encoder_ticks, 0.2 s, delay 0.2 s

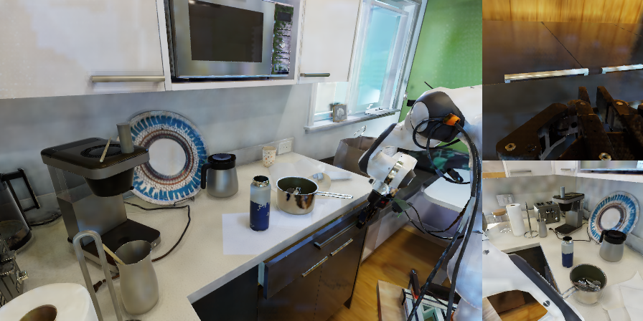R joints -52 21 -20 -127 43 134 -80, 473 227 -73, -18 32 -93, -87 38 30, 16. Camera -537 323 558, 84 40 -36, 43 -90 0
1459,2285,1825,608,2542,3572,1140,16

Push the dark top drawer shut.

1448,2350,1855,696,2581,3563,1137,16
